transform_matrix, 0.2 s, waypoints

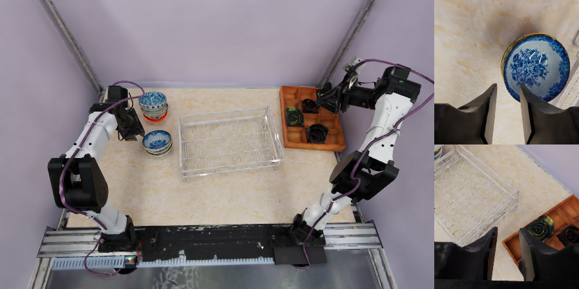R 382 -366 335, 60 72 -35, 77 -64 0, 30. L 371 289 140, 41 1 -91, 39 -90 17, 26. Camera -137 7 924, 51 -3 -86, -3 -100 2
right matrix: 0.228 0.766 0.601 0.382 0.265 -0.643 0.719 -0.366 0.937 -0.004 -0.350 0.335; gripper: 0.030
left matrix: 0.824 0.390 0.412 0.371 0.426 -0.905 0.005 0.289 0.374 0.171 -0.911 0.140; gripper: 0.026

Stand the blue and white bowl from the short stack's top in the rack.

right matrix: 0.213 0.778 0.592 0.382 0.237 -0.629 0.741 -0.363 0.948 -0.018 -0.318 0.338
left gripper: 0.025
